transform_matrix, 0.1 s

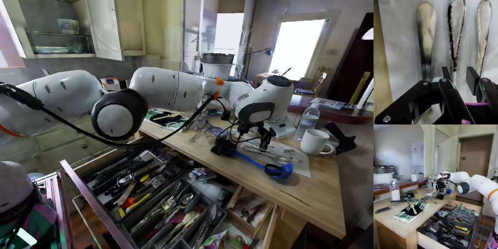R 825 -337 25, 40 8 -91, 87 26 41, 28. Camera 177 -527 415, 60 66 -45, 75 -66 3
matrix: -0.271 0.875 0.402 0.825 0.962 0.263 0.076 -0.337 -0.039 0.407 -0.913 0.025; gripper: 0.028

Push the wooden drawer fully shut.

matrix: -0.267 0.876 0.401 0.824 0.963 0.258 0.076 -0.336 -0.037 0.407 -0.913 0.025
